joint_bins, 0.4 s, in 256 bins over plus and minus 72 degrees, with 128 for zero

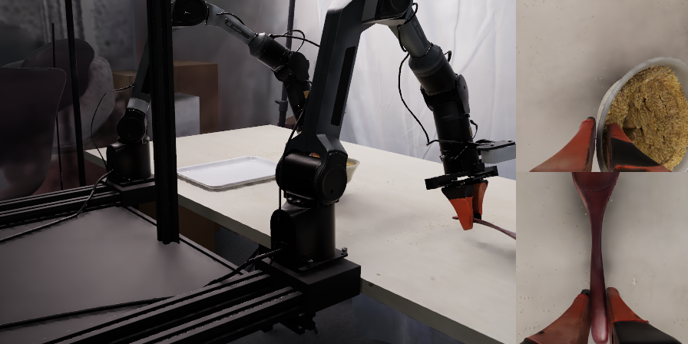R joints 0 110 -60 -24 51 112, 315 -365 43, -3 -35 -94, -100 10 0, 13. L joints -32 112 -72 -36 46 15, 313 11 72, 1 -46 -89, -38 -82 42, 6. Camera -560 -901 377, 59 77 -26, 79 -61 0

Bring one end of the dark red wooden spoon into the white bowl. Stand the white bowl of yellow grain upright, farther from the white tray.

128 128 128 128 128 128 0 127 131 130 124 123 133 0
